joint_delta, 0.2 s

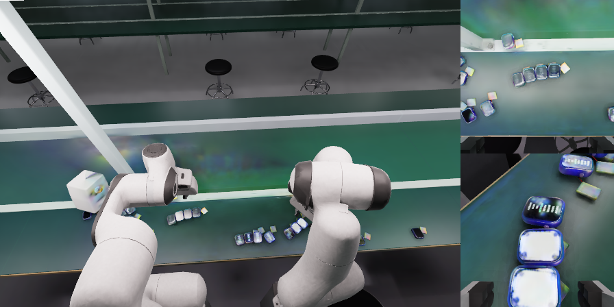R joints 12 16 -31 -152 34 143 -134, 313 -338 45, -23 29 -93, 78 63 0, 65. L joints 1 -39 -1 -158 1 119 45, 329 233 314, 0 2 -100, -1 -100 -2, 78. Camera -113 35 1107, 63 -3 -78, -6 -100 -1

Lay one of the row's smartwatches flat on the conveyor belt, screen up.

R481542528514546514467503
